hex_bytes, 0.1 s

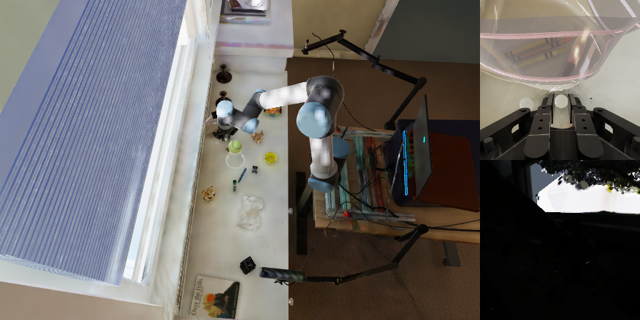R -74 1380 842, -3 100 8, 94 0 34, 17. Camera 1404, 0 89 46, 100 0 0

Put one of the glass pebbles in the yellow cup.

7FD7FF7D17FD7F9800FFF
